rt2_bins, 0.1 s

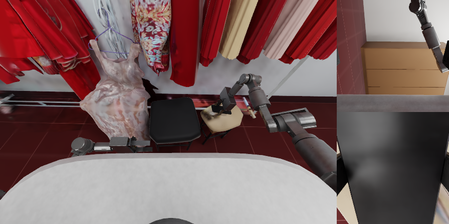R 607 -413 53, -3 14 -99, 100 -8 -4, 75. L 253 106 219, 1 -100 0, 1 0 100, 94. Base. Camera 65 2 826, 56 0 -83, 0 -100 0

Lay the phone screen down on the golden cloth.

0 131 116 129 120 126 136 91 128 128 128 128 128 128 0 128 128 128
